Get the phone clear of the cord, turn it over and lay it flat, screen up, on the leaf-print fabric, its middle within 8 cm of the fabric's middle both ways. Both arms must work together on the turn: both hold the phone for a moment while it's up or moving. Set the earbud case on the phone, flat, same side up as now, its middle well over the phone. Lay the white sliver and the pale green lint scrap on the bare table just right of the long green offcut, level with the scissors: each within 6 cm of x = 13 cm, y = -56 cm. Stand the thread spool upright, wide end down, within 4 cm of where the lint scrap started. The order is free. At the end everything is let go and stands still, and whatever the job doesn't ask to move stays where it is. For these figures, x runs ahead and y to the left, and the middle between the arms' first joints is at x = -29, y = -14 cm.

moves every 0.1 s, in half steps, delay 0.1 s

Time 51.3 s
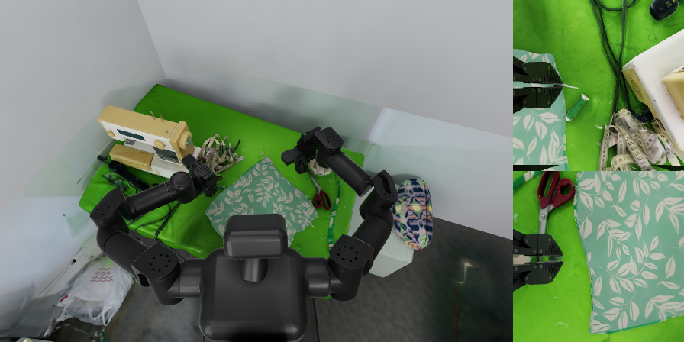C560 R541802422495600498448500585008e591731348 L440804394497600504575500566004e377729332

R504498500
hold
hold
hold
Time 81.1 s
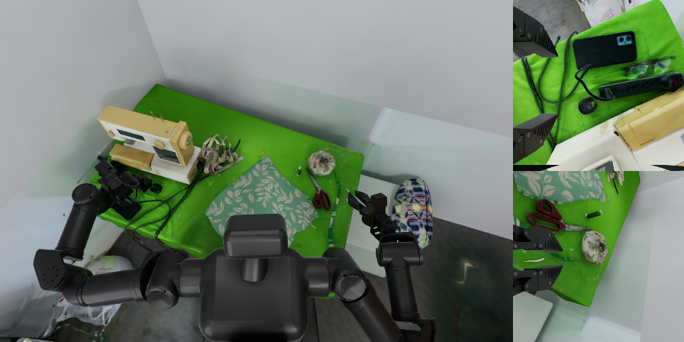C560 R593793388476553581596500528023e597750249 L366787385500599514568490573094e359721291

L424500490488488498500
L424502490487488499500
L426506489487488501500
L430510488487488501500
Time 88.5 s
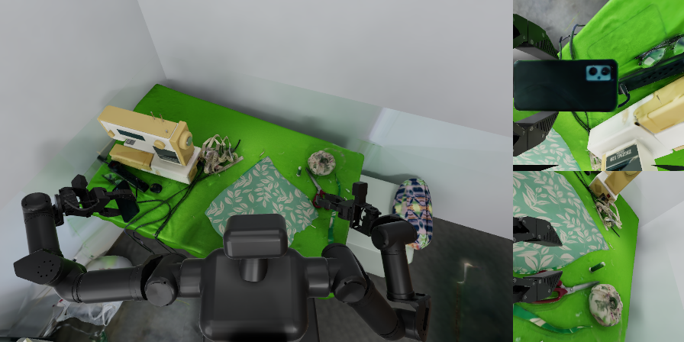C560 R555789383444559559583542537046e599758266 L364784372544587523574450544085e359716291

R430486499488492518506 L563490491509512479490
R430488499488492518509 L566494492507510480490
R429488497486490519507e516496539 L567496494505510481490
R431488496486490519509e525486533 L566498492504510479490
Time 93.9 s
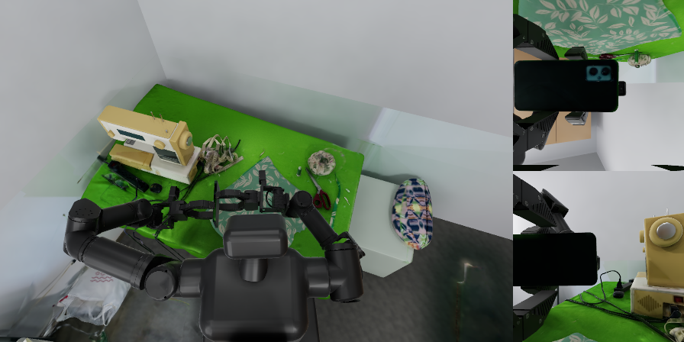C560 R447774372400500498500600500087e568774316 L456775363600500502500400500085e365710318

R503500501500500500483
R503498501500500500486
R503500501500500500486
R503500501500500500486
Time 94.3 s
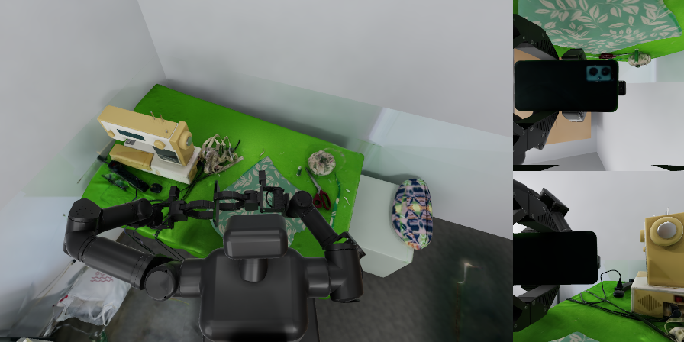C560 R447775372400500498500600500084e568774316 L456775363600500502500400500085e365710318

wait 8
L498500501500500500523
L498500501500500500523
L499500503500500500520
R497496499 L500500500500500500510
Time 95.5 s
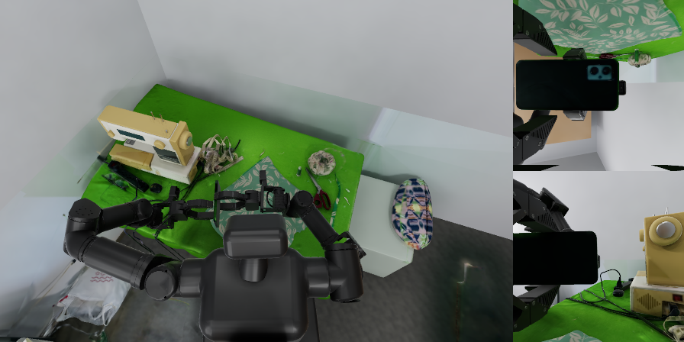C560 R448775372400500498500600500084e569774316 L456775364600500502500400500105e365710318

R497498499
R497498499
R497498499
hold
R508500499 L487500499
R522500500 L471500499
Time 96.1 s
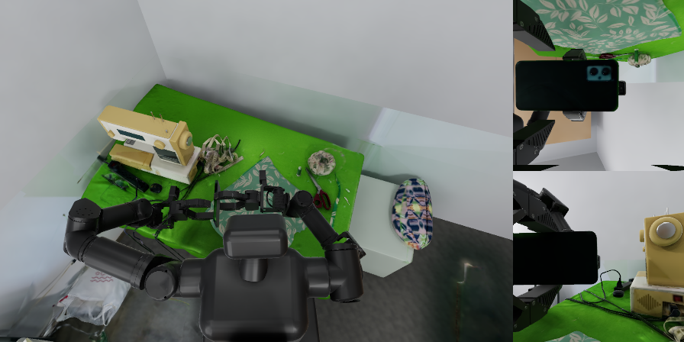C560 R448775372400500498500600500084e569774316 L455775363600500502500400500108e365710318

R534510503504496488490 L457504507507506506500
R539522505508494477490 L452508514513512510500
R539524510512492471490 L455510523519518514495
R538528508512490467490 L461512525522522517495
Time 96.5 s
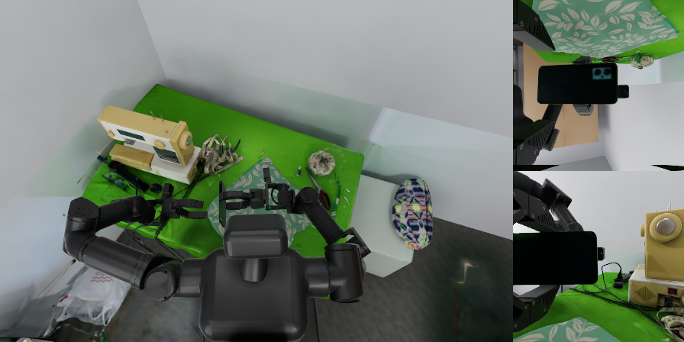C560 R455779373401514494514599504084e574770320 L446777364600506493505400493107e366708320

R536526509512488467490 L461510527525522518493
R537524511512488467490 L461510527525522518494
R537526511512490467490 L461510527525524518494
R537528511512490467490 L464510528525524518500
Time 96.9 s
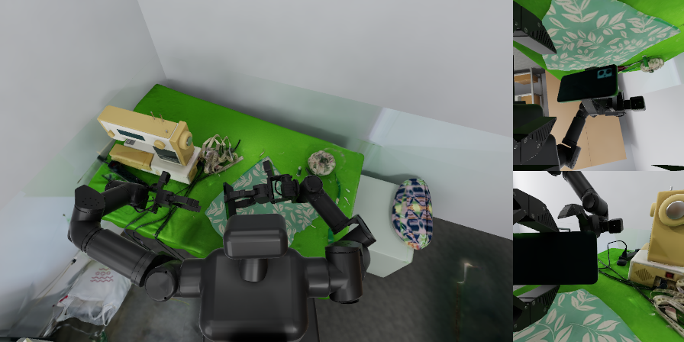C560 R462784374408538489536592514084e578764328 L438779368595521477515405474099e370705327

R536528509512490467490 L464510528524524516494
R538528513512490467490 L463510526524524516500
R540528512512488467490 L462512524525524518494
R540528512512488467490 L462512524525524518500
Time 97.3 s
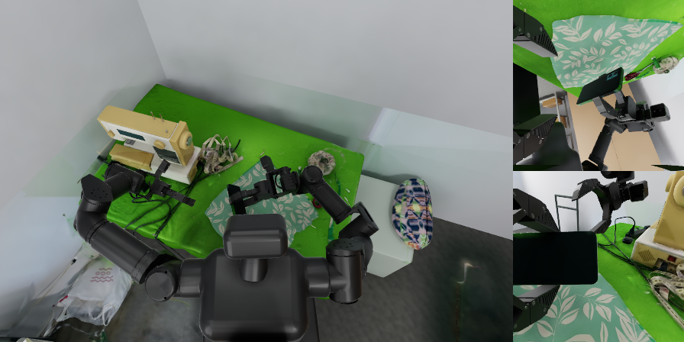C560 R469790375419558486554581524084e579759335 L431782372587535467519412457094e374703332

R538526513512490467490 L463510526524524516494
R537528511512490467490 L463510526524524516500
R539528510512490467490 L463510526524524516494
R537528511512490467490 L463508526522524517500
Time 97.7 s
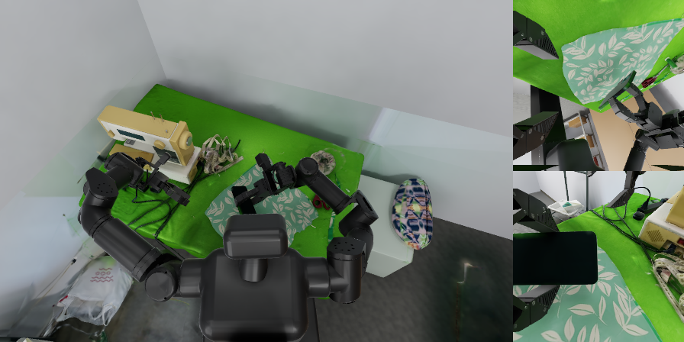C560 R478797378440579486571561536084e578751343 L422785376573554458520425437087e377700336

R534526510512488467490 L462508524523524519495
R534526508510488468490 L462510524525524518500
R536526509512490467490 L462510524524524516494
R537528511511490465490 L462510524524524516500
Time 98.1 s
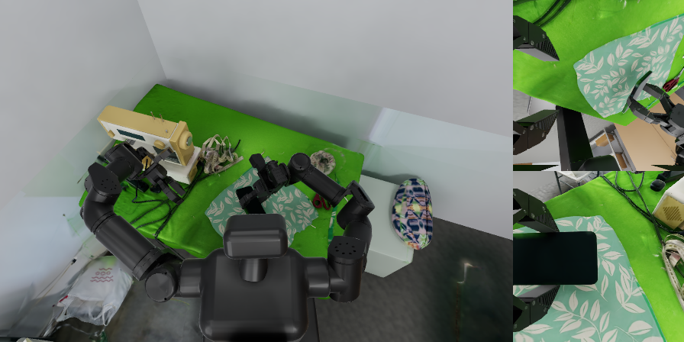C560 R485803379462592490580538547084e574746348 L414788381557570457516439422082e380698338

R534526510510488466490 L462510524524524516494
R534526510512488467490 L462510524522524517500
R534528510513490469490e486460528 L461510525522524517495
R534528508511490469490e484456528 L462508524522524517500
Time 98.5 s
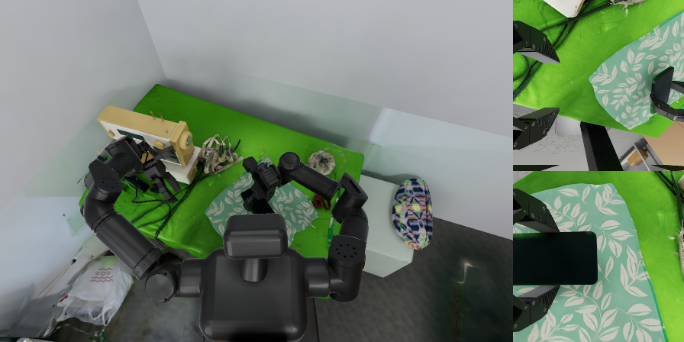C560 R492808380485599495582516555084e570742353 L406791385540583461507455411076e381696339

R533528512508492473490 L462510522523524519494
R523532508505494481490 L464510522524524516500
R512536504504498490490 L465508521521524515494e493488488
R507536501e498488505 L465508519522524517500
